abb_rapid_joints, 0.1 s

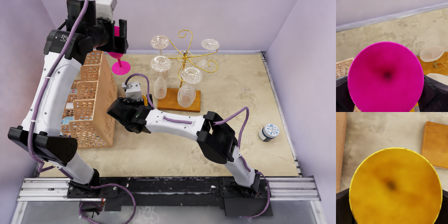R joints 66 127 105 -31 50 42, 319 132 113, 85 4 -53, 8 -99 6, 86. L joints -14 96 117 -52 0 0, 439 194 372, 83 -21 -52, -24 -97 1, 82. Camera -112 9 859, 48 0 -88, 0 -100 0
T_ROB_R: MoveAbsJ [65.8,127.2,104.7,-30.7,49.7,41.7], vmax, fine, tool0;
T_ROB_R: g_MoveTo 86.4;
T_ROB_L: MoveAbsJ [-14.3,96.5,117.4,-51.5,-0.4,-0.3], vmax, fine, tool0;
T_ROB_L: g_MoveTo 81.7;

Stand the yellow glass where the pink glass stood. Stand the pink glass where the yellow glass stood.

T_ROB_R: MoveAbsJ [67.6,123.8,106.9,-36.6,51.2,44.8], vmax, fine, tool0;
T_ROB_R: g_MoveTo 87.0;
T_ROB_L: g_MoveTo 64.6;
